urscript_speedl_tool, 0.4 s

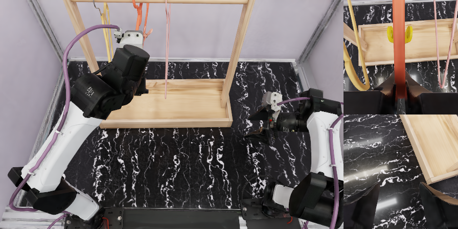R 246 741 414, -88 38 28, 29 -4 96, 64. L -104 573 475, 6 52 85, 100 -1 -6, 8. Camera 960, -1 85 53, 100 1 0

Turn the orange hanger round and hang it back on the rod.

speedl(in_tool([0.000, 0.000, 0.000, 0.00, 0.00, 0.00]), a=5) # right
rq_move(64) # right
speedl(in_tool([-0.004, -0.002, 0.034, 0.07, -0.04, -0.01]), a=5) # left
rq_move(255) # left
